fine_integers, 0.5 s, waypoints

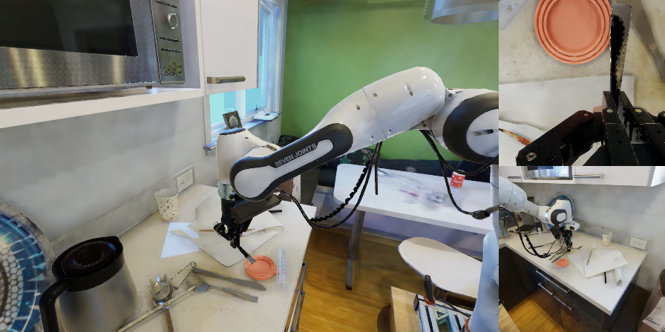R 628 18 76, 1 -2 -100, 41 91 -2, 9. Camera 335 548 554, 40 -85 -36, -90 -43 1
62836,1829,7557,6517,30626,-316,932

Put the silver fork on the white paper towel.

70736,-305,3409,-212,31503,-57,0
